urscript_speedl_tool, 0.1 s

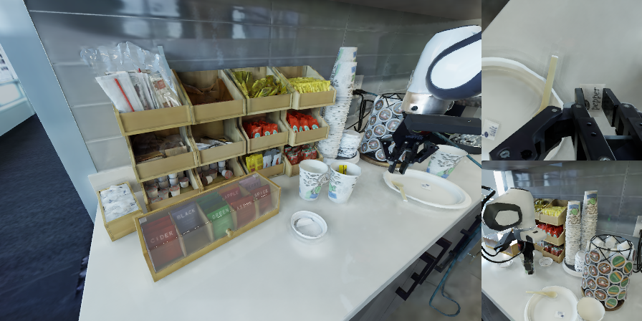R 460 302 494, -1 100 -2, -96 -1 29, 25. Camera 418, -1 47 88, 100 2 0

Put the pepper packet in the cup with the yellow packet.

speedl(in_tool([0.083, 0.237, -0.057, 0.00, 0.00, 0.00]), a=5)
rq_move(255)
